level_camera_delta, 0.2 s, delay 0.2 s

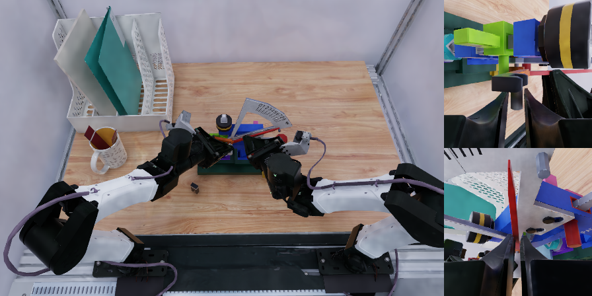R 69 743 492, -21 12 97, 49 87 0, 6. L 5 767 481, 61 36 70, 50 -87 1, 13. Camera 920, -1 85 53, 100 1 0

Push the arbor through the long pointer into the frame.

R500501500500500500494 L500501506500501500487
